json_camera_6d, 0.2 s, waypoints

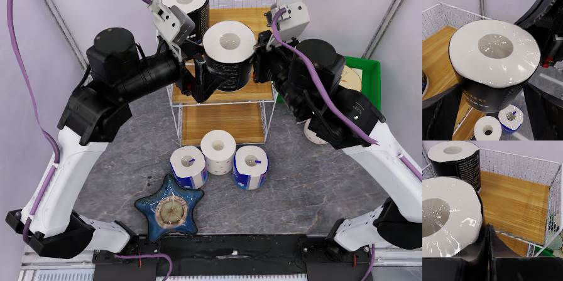R 85 -189 612, -38 -79 49, 92 -35 16, 0. L 3 -154 594, 84 -46 29, 54 72 -43, 77. Camera 956, -3 -49 -87
{"right": {"position": [0.085, -0.189, 0.612], "rotation": [-0.045, -0.508, -0.860, 0.923, -0.350, 0.159], "gripper": 0.000}, "left": {"position": [0.003, -0.154, 0.594], "rotation": [0.015, -0.520, -0.854, 0.543, 0.721, -0.429], "gripper": 0.077}}

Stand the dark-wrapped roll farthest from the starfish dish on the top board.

{"right": {"position": [0.074, -0.187, 0.618], "rotation": [-0.053, -0.517, -0.854, 0.909, -0.380, 0.173], "gripper": 0.000}, "left": {"position": [0.008, -0.151, 0.592], "rotation": [0.006, -0.516, -0.856, 0.513, 0.737, -0.441], "gripper": 0.076}}
